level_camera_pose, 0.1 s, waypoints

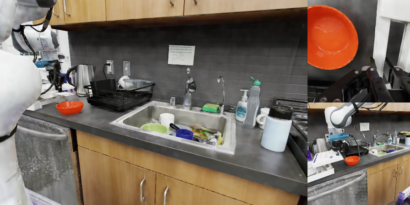R -543 209 940, 9 99 6, -88 5 47, 18. Camera 320, 1 27 96, 100 -3 0
R364552485509599506412505547018

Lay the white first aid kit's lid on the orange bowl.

R376553474505600507413500550000
